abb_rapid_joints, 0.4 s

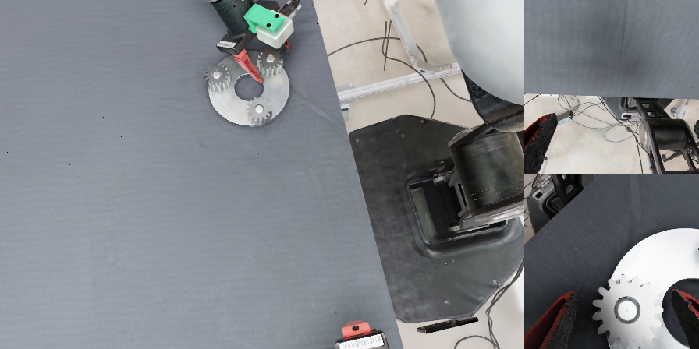R joints 2 115 -52 3 -59 -77, 180 -243 27, -40 48 -78, 77 64 -1, 64. L joints -29 122 -22 6 87 -102, 173 237 159, -15 -7 -99, 2 -100 7, 93. Camera 273 132 709, -6 -26 -97, -98 22 0
T_ROB_R: MoveAbsJ [2.4,114.9,-52.3,2.6,-58.7,-77.4], vmax, fine, tool0;
T_ROB_R: g_MoveTo 64.1;
T_ROB_L: MoveAbsJ [-29.0,122.3,-21.9,6.3,87.0,-101.9], vmax, fine, tool0;
T_ROB_L: g_MoveTo 92.6;

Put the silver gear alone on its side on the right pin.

T_ROB_R: MoveAbsJ [14.0,113.9,-49.6,11.6,-63.7,-74.8], vmax, fine, tool0;
T_ROB_R: g_MoveTo 64.3;
